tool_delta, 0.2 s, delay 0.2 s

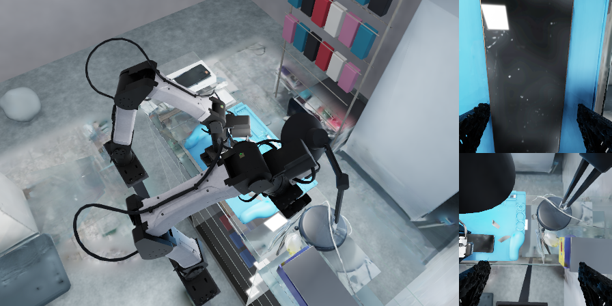R 138 733 355, 40 87 27, 56 0 -83, 94. L -16 1020 585, 9 97 -21, -84 -4 -54, 94. Camera 1038, 0 85 53, 100 0 0

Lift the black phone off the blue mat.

L504495500502502501500
